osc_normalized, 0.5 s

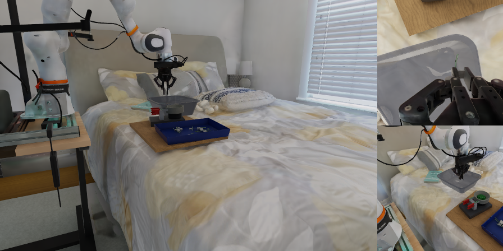R 556 69 168, 2 0 -100, -97 23 -2, 16. Camera 164 -1309 344, 35 90 -25, 93 -36 0

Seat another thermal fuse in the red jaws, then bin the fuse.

[0.072, -0.057, 0.023, -0.006, 0.004, -0.011, 0.36]
